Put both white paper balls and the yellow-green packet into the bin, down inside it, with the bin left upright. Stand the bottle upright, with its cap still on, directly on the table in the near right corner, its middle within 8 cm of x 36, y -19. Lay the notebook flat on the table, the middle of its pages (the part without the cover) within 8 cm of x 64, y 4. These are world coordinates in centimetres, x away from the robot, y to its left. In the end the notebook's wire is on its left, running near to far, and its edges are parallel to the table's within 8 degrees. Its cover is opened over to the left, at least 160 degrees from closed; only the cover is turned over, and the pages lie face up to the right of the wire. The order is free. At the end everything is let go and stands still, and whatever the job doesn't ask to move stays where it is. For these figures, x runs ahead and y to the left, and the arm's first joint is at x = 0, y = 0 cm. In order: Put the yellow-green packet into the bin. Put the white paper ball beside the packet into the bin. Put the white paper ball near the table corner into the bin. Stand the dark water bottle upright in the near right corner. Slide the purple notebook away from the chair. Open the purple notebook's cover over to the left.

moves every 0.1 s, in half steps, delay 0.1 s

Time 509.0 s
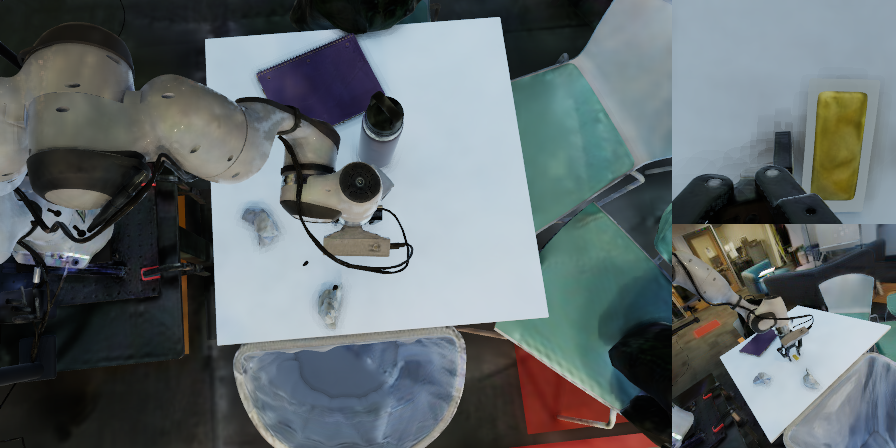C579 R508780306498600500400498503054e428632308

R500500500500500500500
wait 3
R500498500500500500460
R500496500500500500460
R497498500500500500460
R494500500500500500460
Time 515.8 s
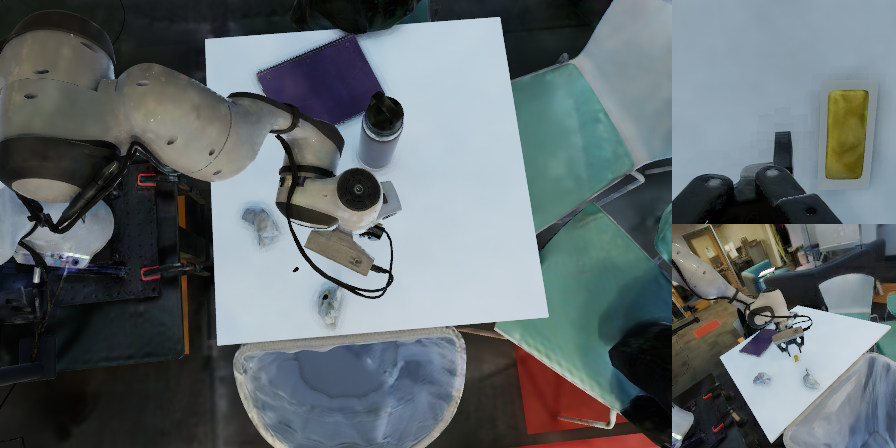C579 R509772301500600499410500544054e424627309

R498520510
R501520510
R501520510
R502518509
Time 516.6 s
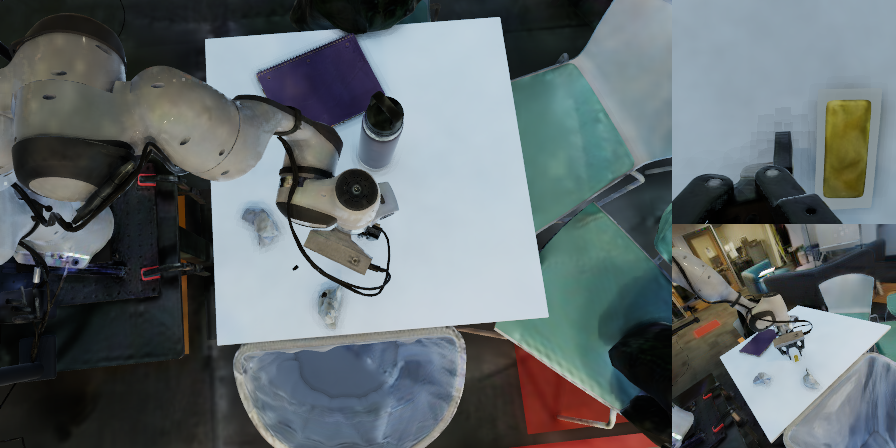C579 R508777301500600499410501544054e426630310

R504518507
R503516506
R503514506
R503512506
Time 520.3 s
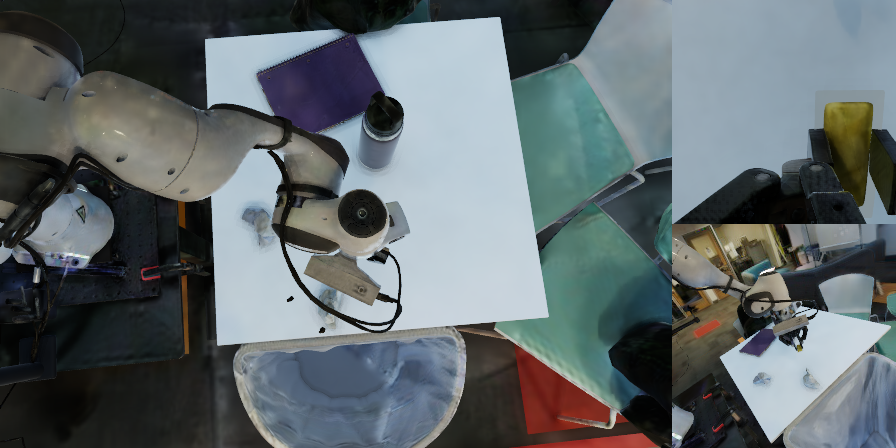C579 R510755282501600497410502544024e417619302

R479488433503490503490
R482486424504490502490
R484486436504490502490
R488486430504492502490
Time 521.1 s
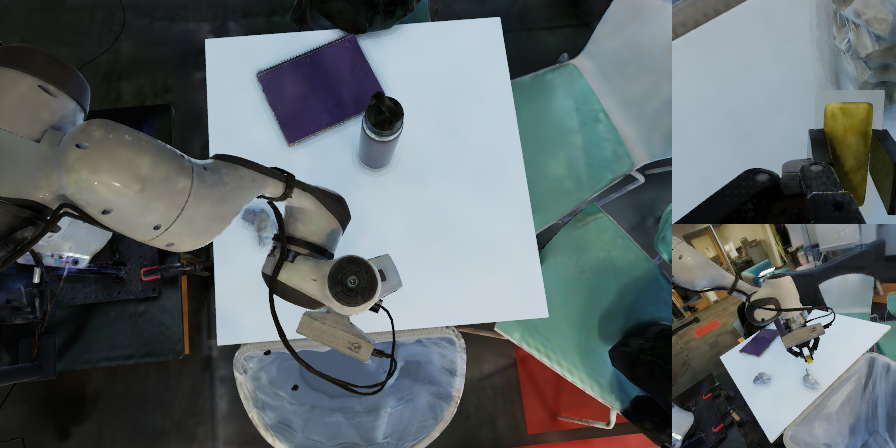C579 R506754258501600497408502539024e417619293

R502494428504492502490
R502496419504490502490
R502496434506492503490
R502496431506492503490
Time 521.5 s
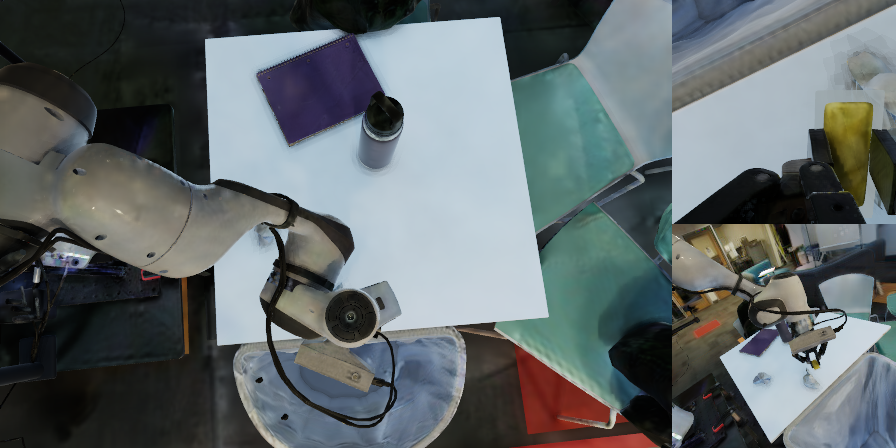C579 R505754246501600497407502537024e417620289

R503496427507492502490
R506496418506492500490
R506496435506492500490
R506496432506492500490
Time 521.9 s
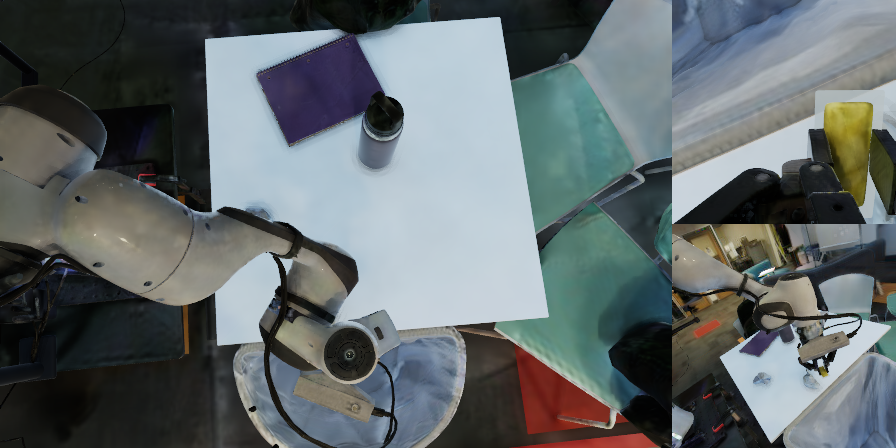C579 R504754234500600497406501535024e418622284

R506496429507492502490
R508496420507492502490
R509496435508492500490
R509506432507492499490
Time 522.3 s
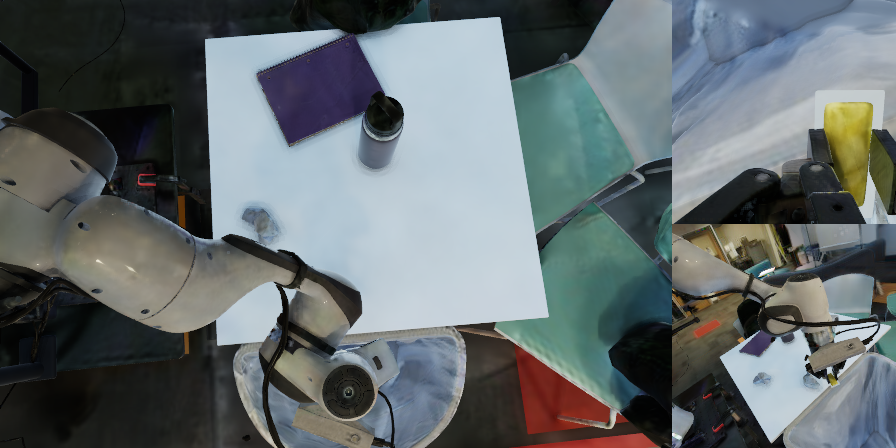C579 R503754222500600497406501534024e420625279

R510514431507492499490
R510520425507490499490
R512516443507492499490
R514538462507494499490
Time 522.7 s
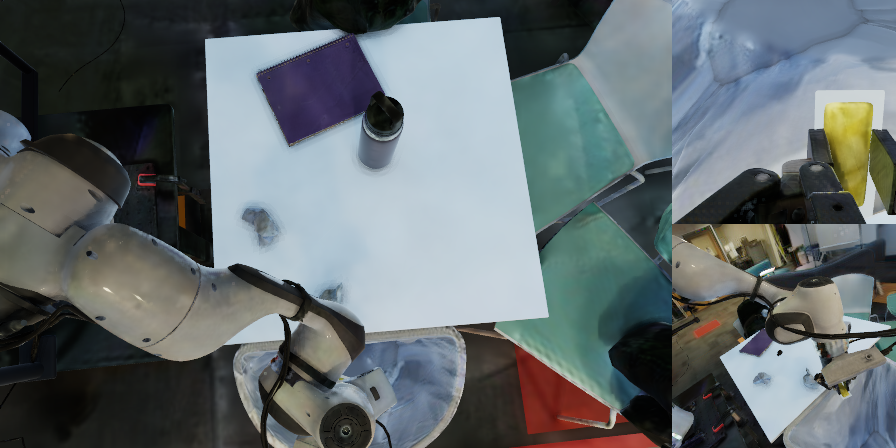C579 R502756210499600497405500532024e421630274

R518560481507494499490
R519582491507494499490
R520568495507494499490
R521572497506494497490
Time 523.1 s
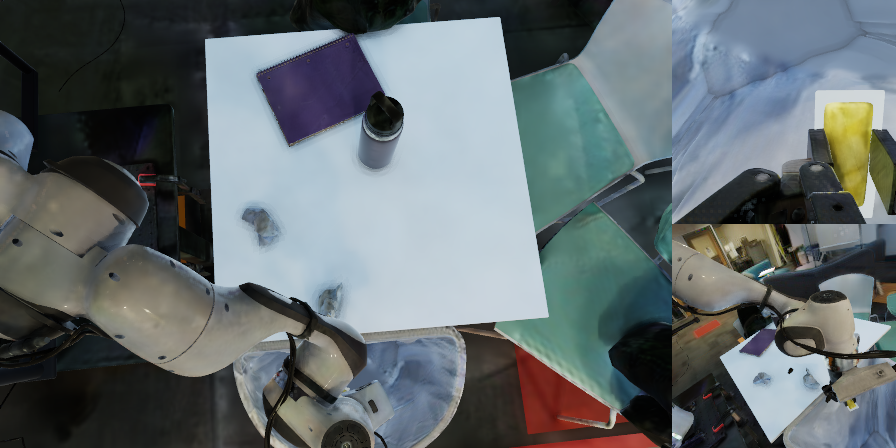C579 R501766207497600498405498531024e424636271

R523572498506496495490
R524570500505496493490
R523566498505496493490
R521544500503496494490
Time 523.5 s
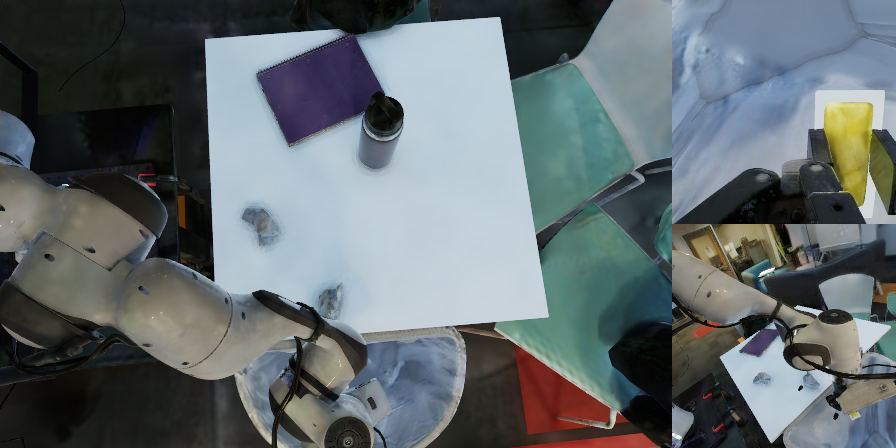C579 R501777207497600499405498531024e428643268

R523536498503496494490
R523528501503496494490
R523524501505496493490
R520524501505496493490
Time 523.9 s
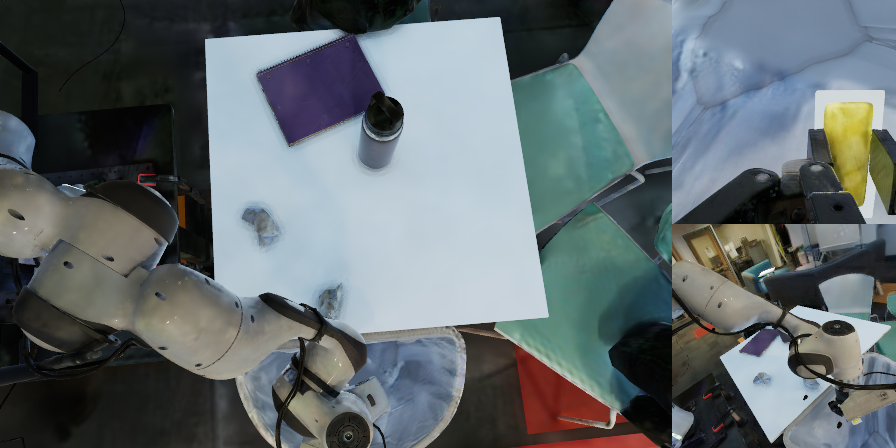C579 R501783207497600498405498530024e429647267

R518520499505496493490
R518518499503496494490
R520516501503496494490
R520516501503496494490
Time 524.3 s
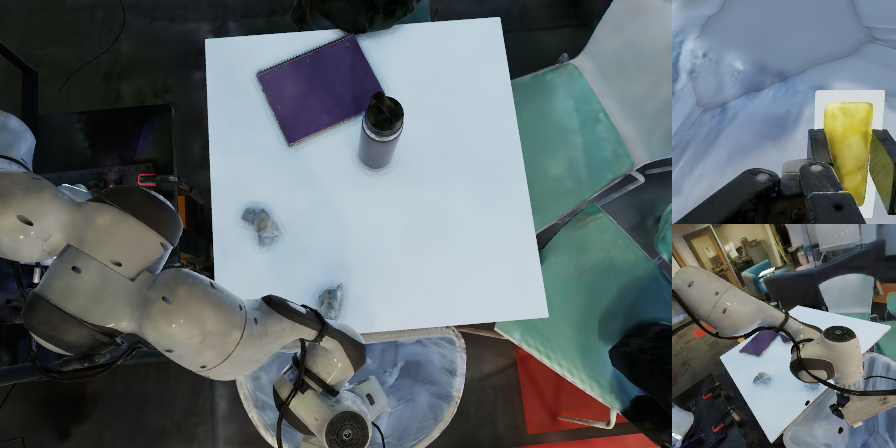C579 R501787207497600498405498530024e430650266

R520514501503496494490
R518508502505498493532
R518502502505498493532
R518498502505498493532
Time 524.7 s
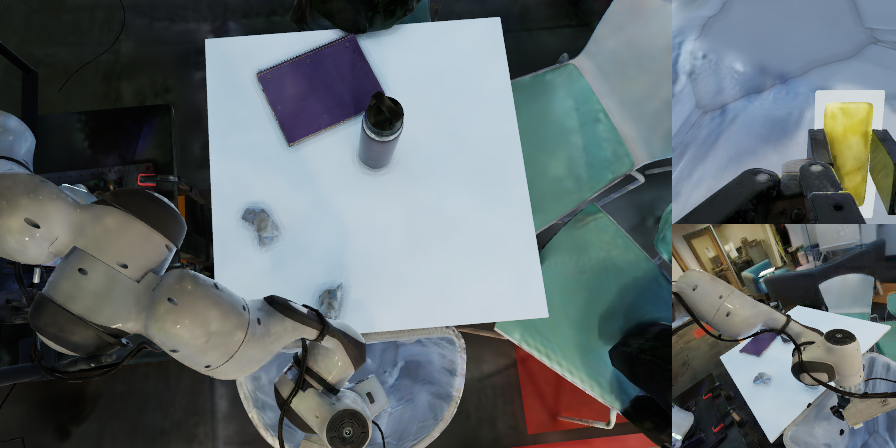C579 R502789207497600498405498530032e430651266

R517496501503496494523
R517496501504496496515
R514498501504496496506
R510500502
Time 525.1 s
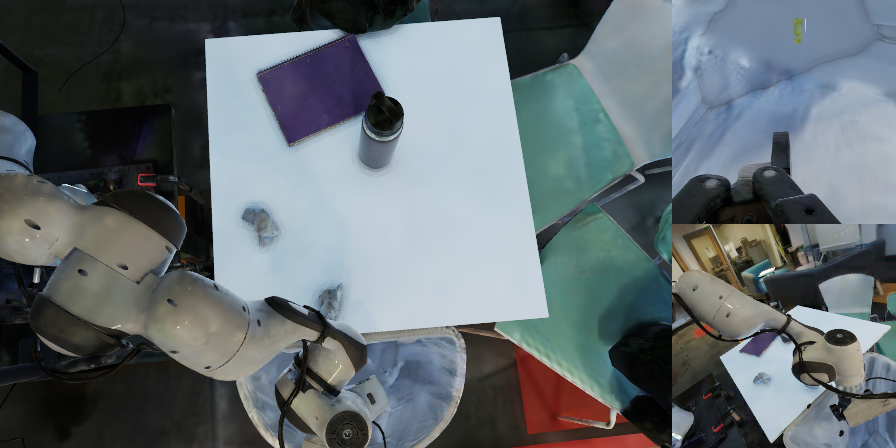C579 R504788207500600499404500529056e430652266

hold
hold
R497500503
R497498503
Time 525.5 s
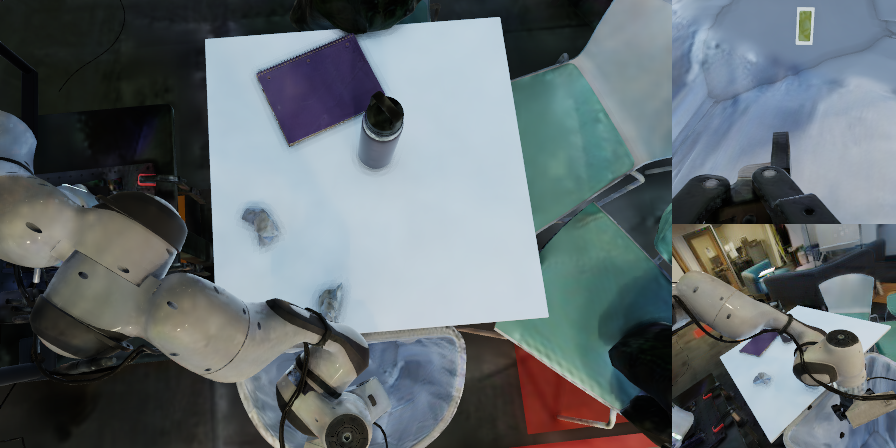C579 R504789207501600500404500529056e430652265

R497498503
R497498503
hold
hold
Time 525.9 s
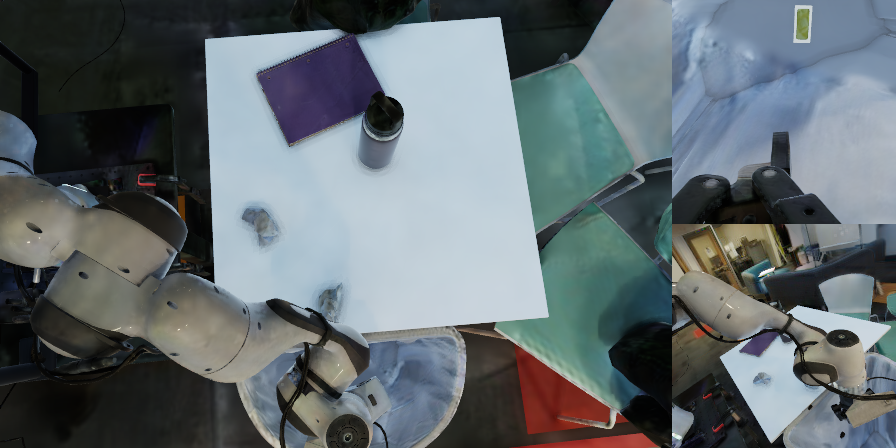C579 R504789207500600501404500528056e430652265

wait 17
R497464500
R497432500
R496388501
R491354502
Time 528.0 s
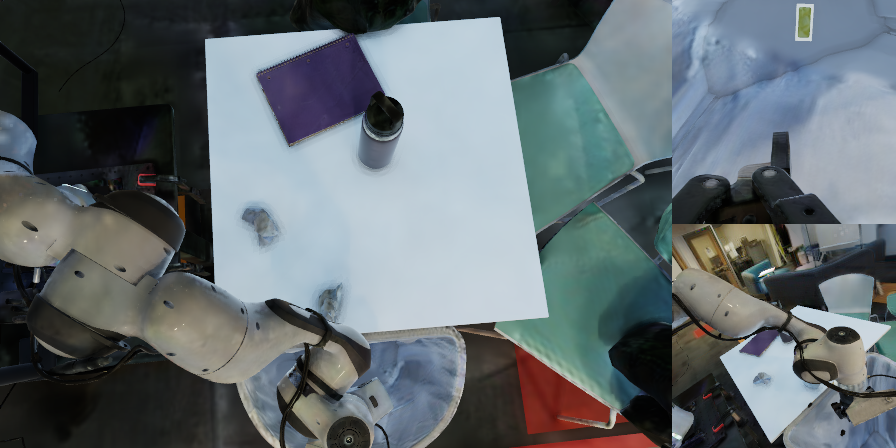C579 R505783206501600501404500529056e429648266

R485344525497498503532
R477346549497496503532
R471394578496494504529
R466440596497494506520
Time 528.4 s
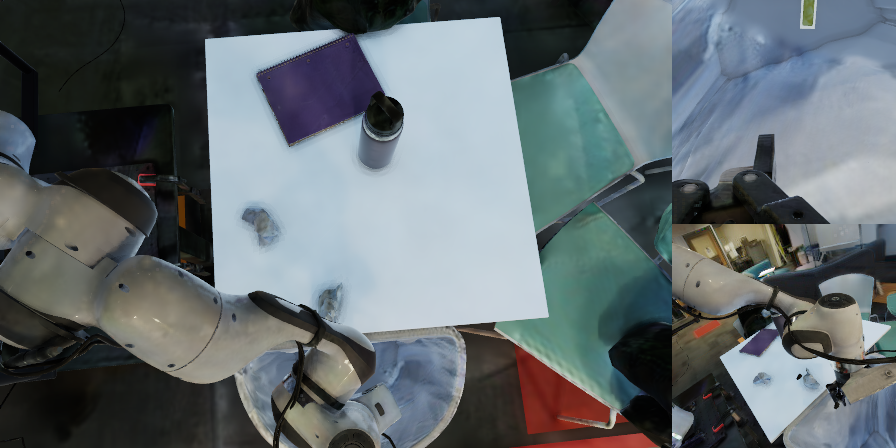C579 R506760210502600502404502527076e424636270

R461478603497494506511
R465496578496496504500
R470502571494494503500
R474500570493494501500
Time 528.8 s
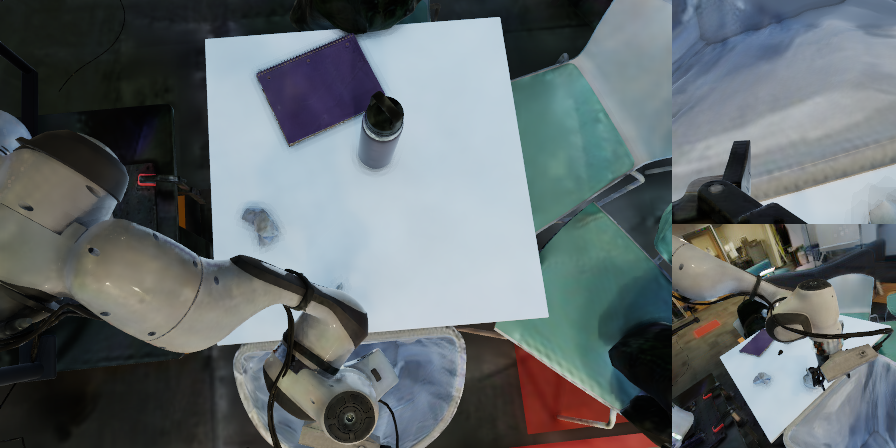C579 R503758225499600503403498523088e420627277

R478498580493494498500
R484496566493496498500
R484494571494494497500
R484494571494494497500
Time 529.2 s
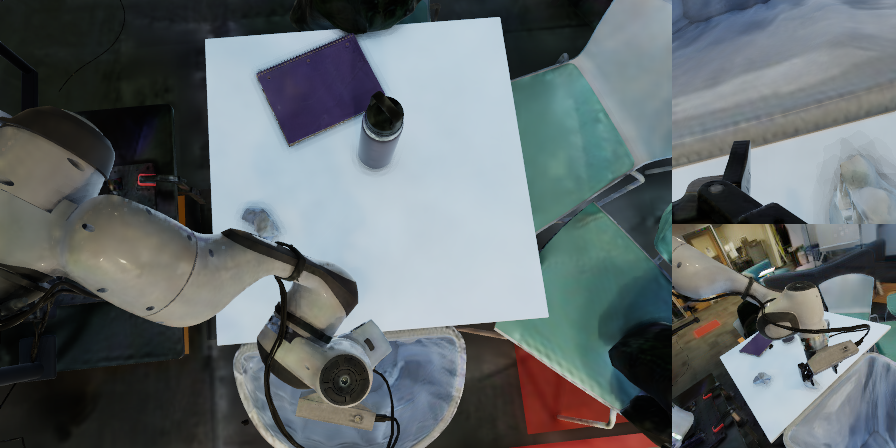C579 R500758236498600503402498519088e419623282

R484496571494494497500
R487496566494496497500
R491494543493498495500
R493494534493498495500
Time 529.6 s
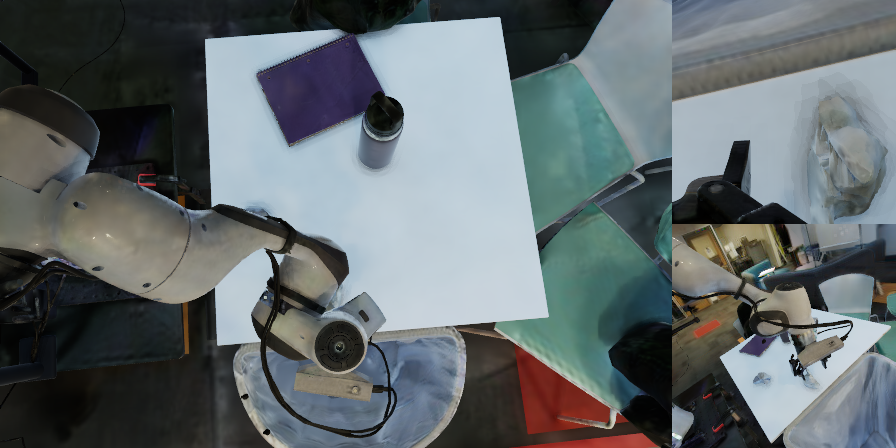C579 R499759247498600503401498515088e417620285

R493494525493498495500
R493494525494498497500
R498496524494498497500
R499496523494500497500
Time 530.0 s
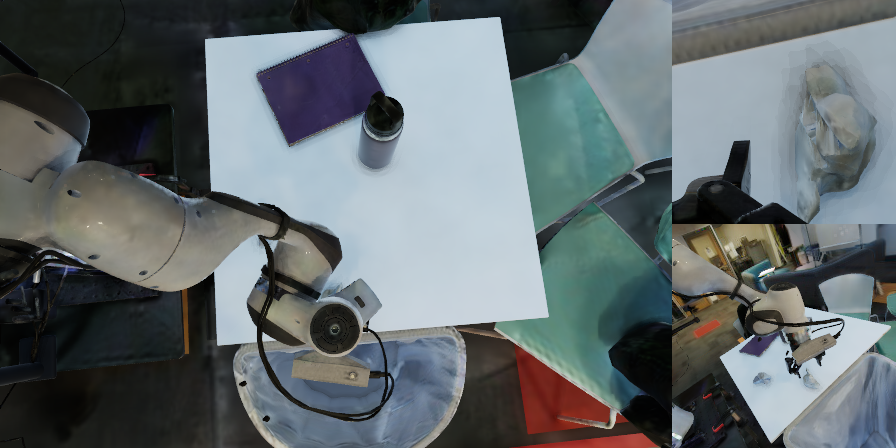C579 R497759251498600503401498513088e415619287

R501496518494500497500
R501496516494500497500
R501496516493500495500
R501496513493500495500
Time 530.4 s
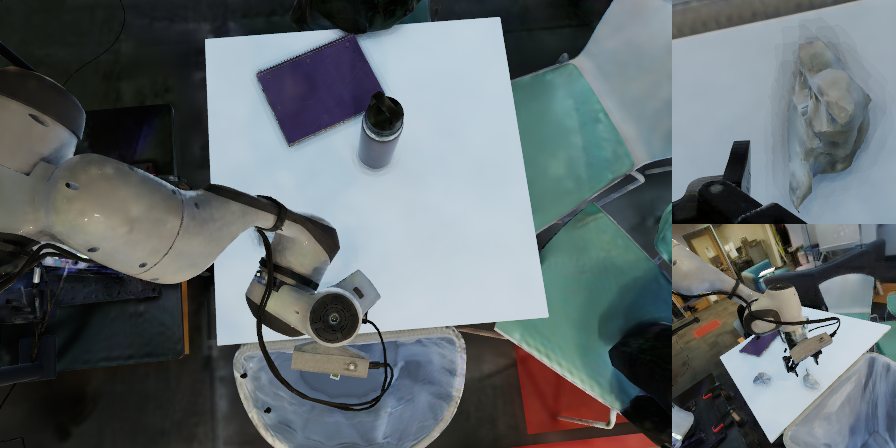C579 R497759255498600503401498513088e415618288

R502496509493500495500
R503494503494500497500
R504494499494502497500
R504494496494502497500
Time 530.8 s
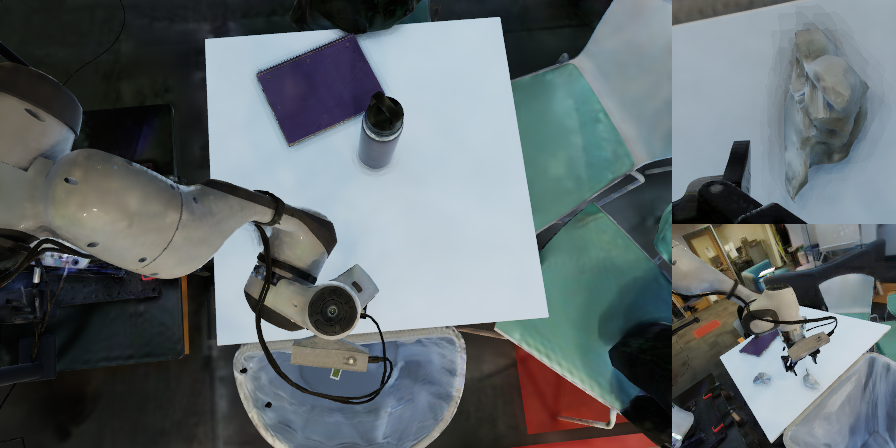C579 R497759256498600502401498512088e415618289

R504496496494502497500
R503496497
hold
hold
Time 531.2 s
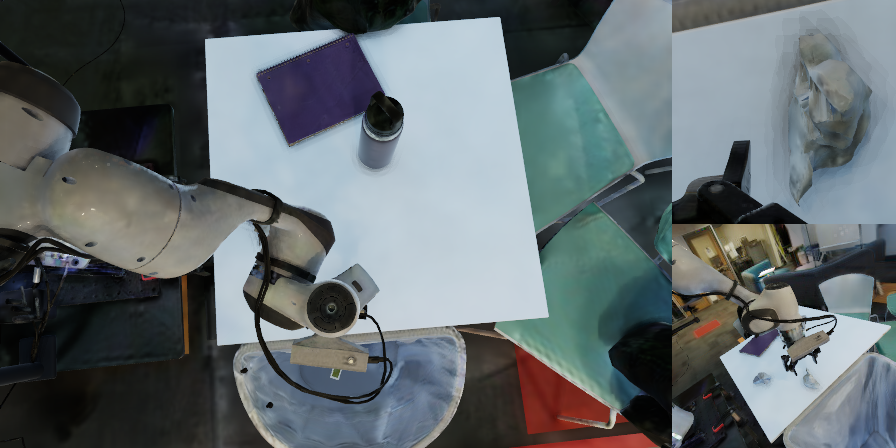C579 R497758255499600500401499513088e414617289

hold
hold
hold
R501530504
R504554507
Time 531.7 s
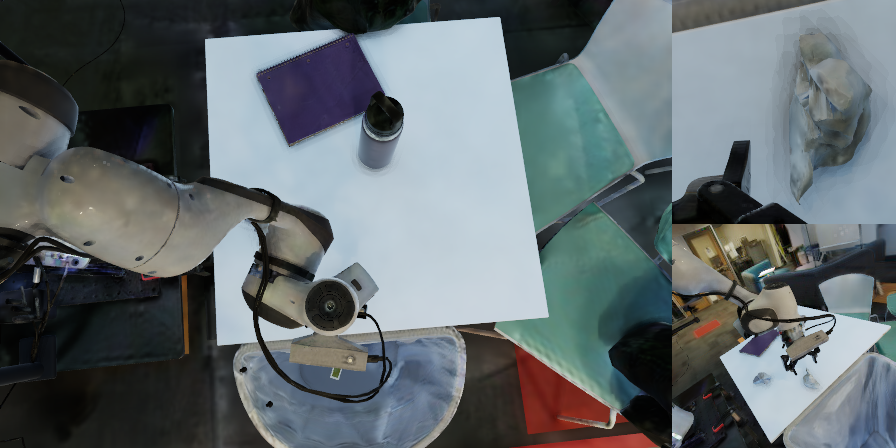C579 R497758256500600500401500513088e414617289

R504560507
R507570505
R508568500
R510564499
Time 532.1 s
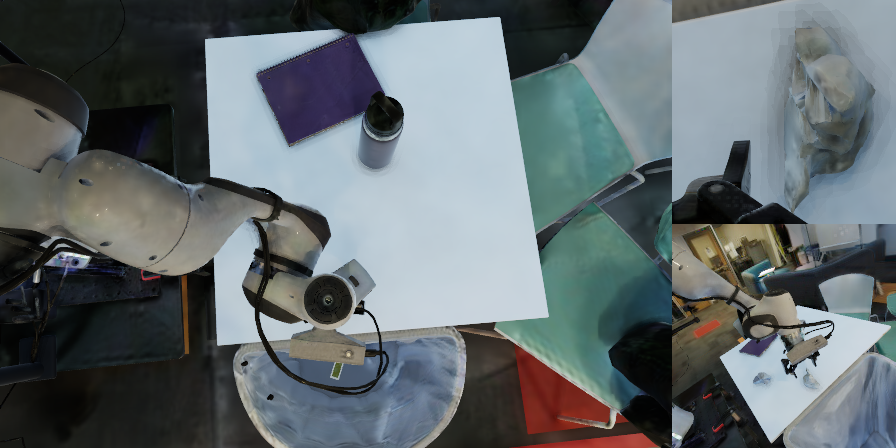C579 R496765257499600499401500512088e417620289

R511556498
R514548498
R517540495
R519536494
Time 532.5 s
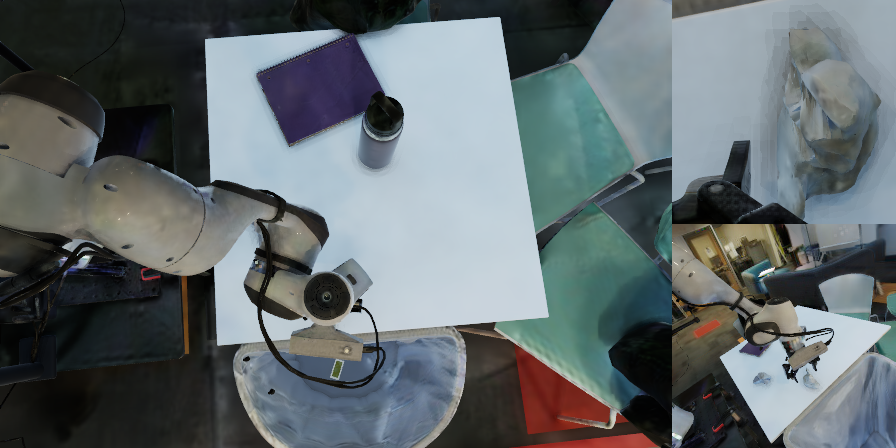C579 R495771258499600498401499512088e420622289

R519536494
R519538494
R519538494
R519534494
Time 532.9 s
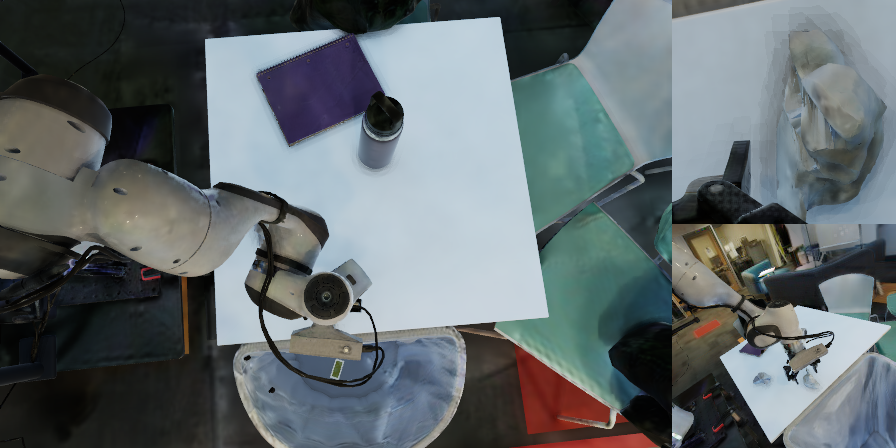C579 R495773258499600498401499512088e421624288

R519528494504502499460
R519522494504502499460
R519520494504502499460
R519518494504502499460
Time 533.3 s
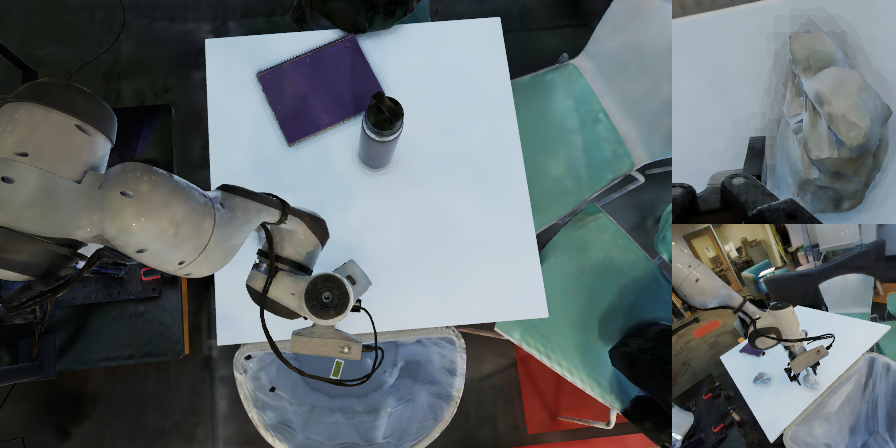C579 R495774258499600498401499512066e422625288

R519518494504502499460
R513518494503500500460
R509514495501498499460
R503508497500498500461
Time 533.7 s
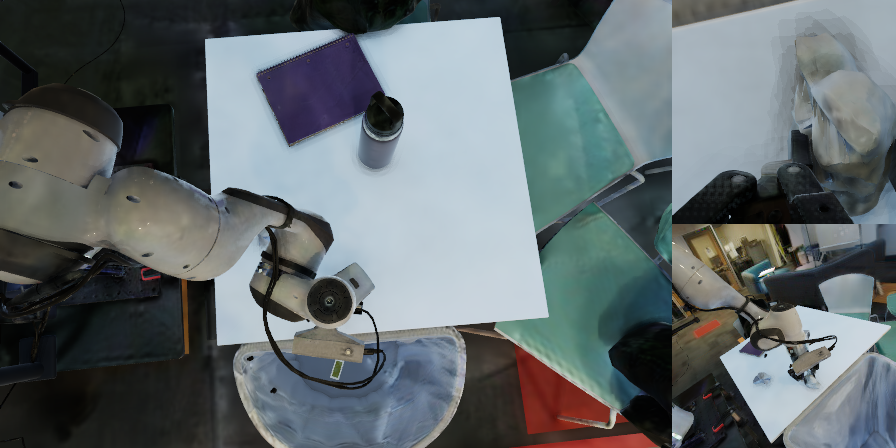C579 R497776257500600500401500514039e423626287

R501504499500498500461
R499504501500498500461
R497504503
R496504501
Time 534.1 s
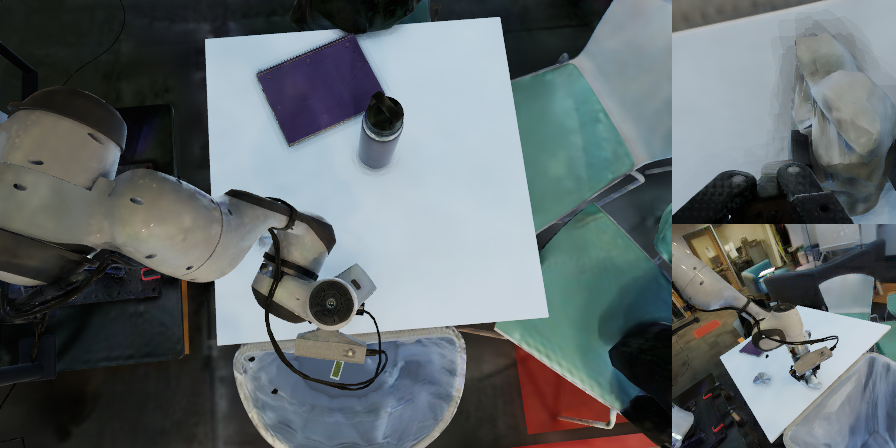C579 R498776257500600500401500513039e423627287

R496504501
R496504501
R496504501
R496504501
R496504501
R496504501
R496502501
R496502501
R496502501
R496502501
R496474501
R496444501
R491428476501498501490
R485416451501496501490
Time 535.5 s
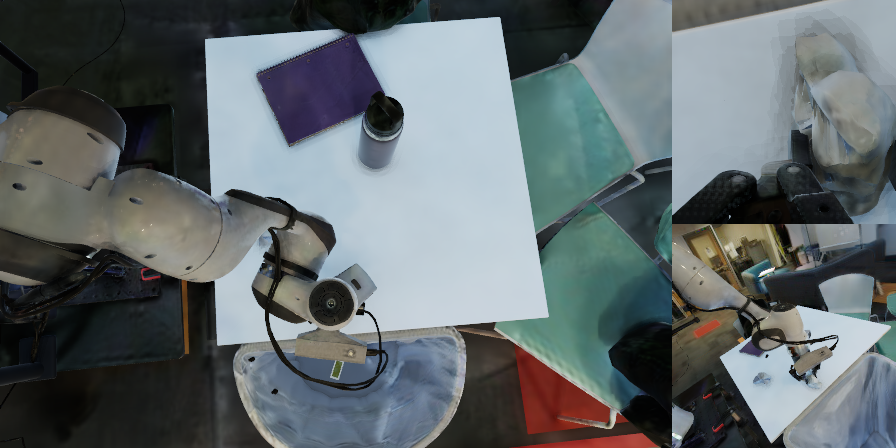C579 R499775257501600500401501513039e422626286

R480416437
R475432417500494503490
R473450411500492503490
R472464407498490504490
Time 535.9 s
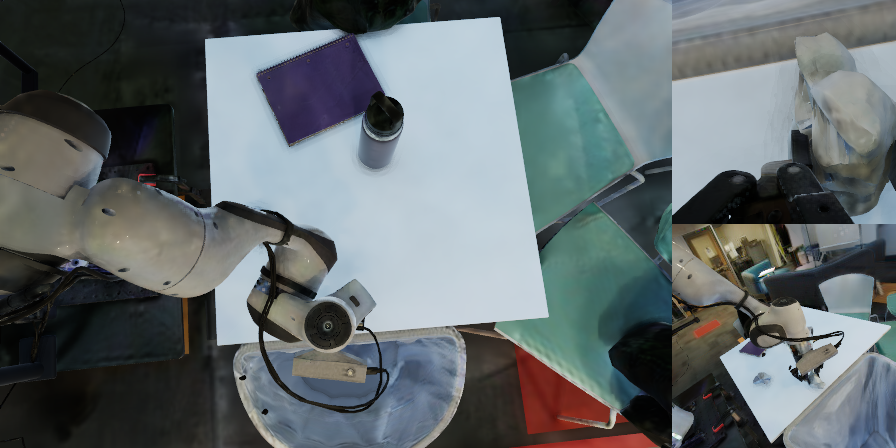C579 R497768246501600501401501510039e419624283

R473470403498490504490
R476474403497490503490
R480476401497490503490
R482480400498488504490
